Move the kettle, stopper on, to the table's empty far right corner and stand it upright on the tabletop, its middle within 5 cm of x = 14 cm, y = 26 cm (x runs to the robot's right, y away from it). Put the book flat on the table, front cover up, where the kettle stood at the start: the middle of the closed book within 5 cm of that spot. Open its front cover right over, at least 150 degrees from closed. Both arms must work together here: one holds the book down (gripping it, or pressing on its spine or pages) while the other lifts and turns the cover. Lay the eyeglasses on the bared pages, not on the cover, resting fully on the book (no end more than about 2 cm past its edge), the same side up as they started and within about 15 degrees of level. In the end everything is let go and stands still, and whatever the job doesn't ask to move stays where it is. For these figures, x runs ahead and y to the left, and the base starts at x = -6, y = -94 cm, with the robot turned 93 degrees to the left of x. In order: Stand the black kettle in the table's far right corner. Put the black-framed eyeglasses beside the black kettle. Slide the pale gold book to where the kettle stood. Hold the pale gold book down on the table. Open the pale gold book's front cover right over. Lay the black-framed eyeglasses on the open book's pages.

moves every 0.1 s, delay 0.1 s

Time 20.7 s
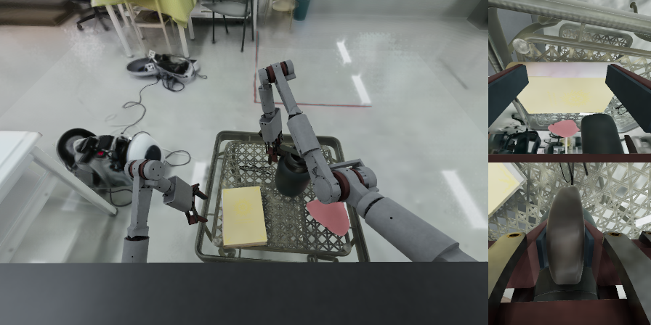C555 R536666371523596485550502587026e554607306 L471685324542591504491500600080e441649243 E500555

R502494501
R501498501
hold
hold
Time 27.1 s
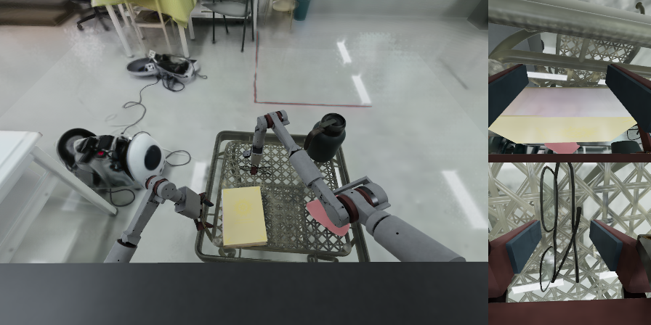C555 R515704383496599512514489598054e563623299 L474704326542591504492500600080e414655243 E500555

hold
hold
R500499500500499500495
R500499500500499500495
R500499500500500500490
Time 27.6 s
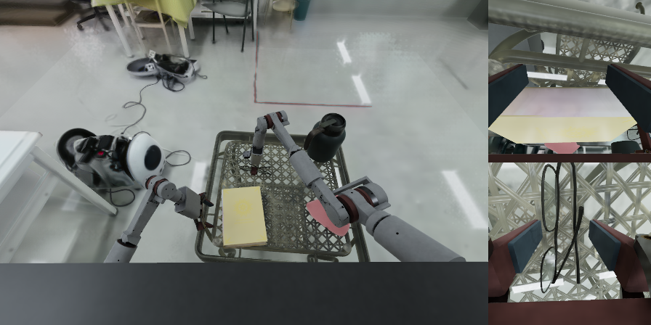C555 R515705383496599512513489599051e563623299 L474704326542591504492500600080e414655243 E500555

R500499500500500500490
R500500500500500500490
R500500500500500500490
R500499500500500500490
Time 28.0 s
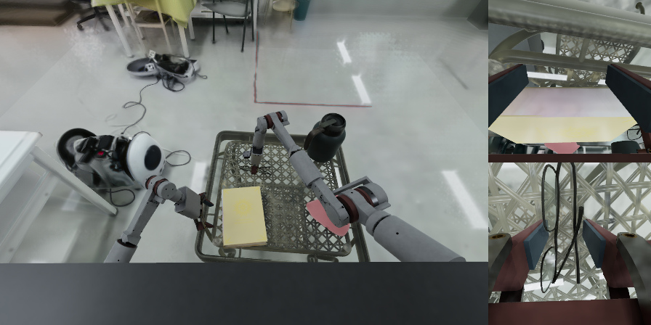C555 R515705383496599512513489599037e563623299 L474704326542591504492500600080e414655243 E500555

R500499500500500500490
R500499500500500500490
R500500500500500500495
R500500500500500500495
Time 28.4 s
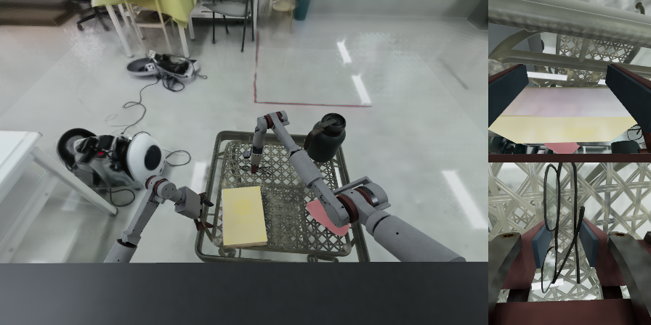C555 R515705383496599512513489599031e563623299 L474704326542591504492500600080e414655243 E500555

R500492500500500500495
R500485500500500500505
R500474501
R500464501
